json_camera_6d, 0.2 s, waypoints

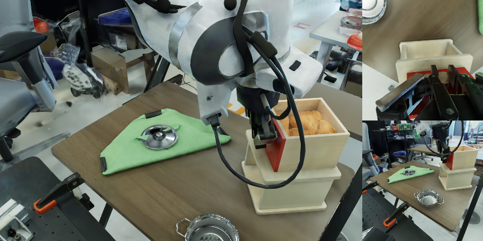R 153 35 601, 18 67 72, -6 -72 69, 24. Camera 557, 0 -77 -63
{"arm": {"position": [0.153, 0.035, 0.601], "rotation": [-0.981, 0.171, 0.092, -0.061, -0.722, 0.690], "gripper": 0.024}}

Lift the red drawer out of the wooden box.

{"arm": {"position": [0.151, 0.036, 0.599], "rotation": [-0.982, 0.168, 0.092, -0.059, -0.720, 0.691], "gripper": 0.006}}
